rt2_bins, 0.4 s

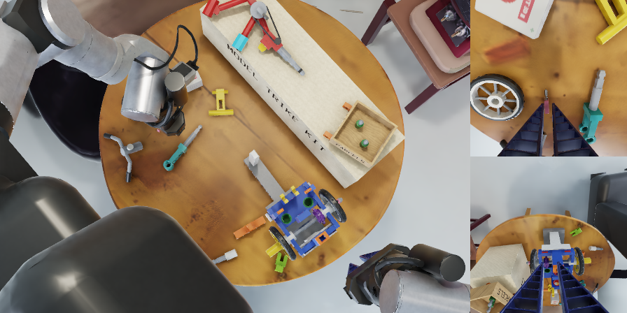R 318 -193 218, 1 15 -99, -99 11 1, 21. L 239 279 24, 1 -2 -100, 18 -98 2, 14. Camera 166 -33 1312, 11 12 -99, 74 -67 0

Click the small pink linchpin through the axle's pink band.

0 128 128 128 128 128 128 202 128 128 123 128 128 128 223
